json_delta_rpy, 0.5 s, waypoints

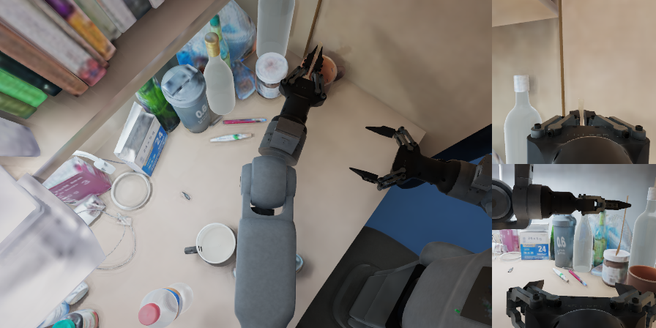R 306 -206 147, 96 16 -23, 16 -99 -1, 103. L 483 -287 257, 24 -97 0, -97 -24 -5, 8. Camera 367 127 800, 17 -24 -96, -82 -57 -1

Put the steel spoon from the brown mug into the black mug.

{"left": {"position": {"x": -17.4, "y": 197.6, "z": 12.8}, "rotation": {"roll": 0.8, "pitch": 6.9, "yaw": 8.3}, "grip": 0.00}}
